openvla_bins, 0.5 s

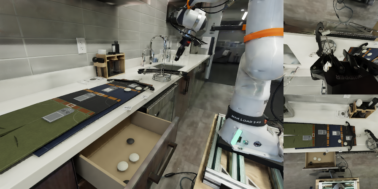R 274 -274 1066, -33 82 46, -43 30 -85, 46. Camera 523, 3 -93 -37

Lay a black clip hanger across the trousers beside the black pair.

145 117 159 130 124 132 133
